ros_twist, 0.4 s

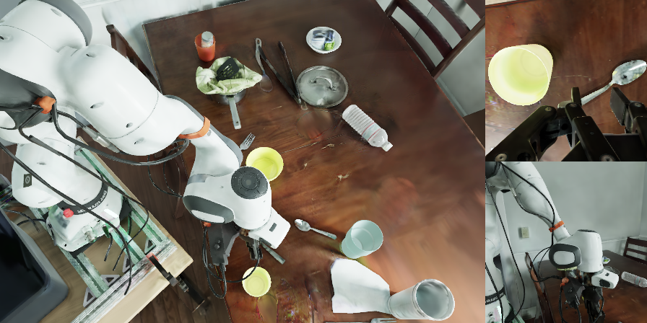R 227 -420 124, -5 -10 -99, 54 83 -11, 36. Camera 46 -565 1088, 31 31 -90, 72 -70 0

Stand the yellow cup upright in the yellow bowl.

twist: {linear: {x: -0.035, y: -0.057, z: 0.008}, angular: {x: -0.02, y: 0.01, z: -0.13}}
gripper: {position: 0.036}
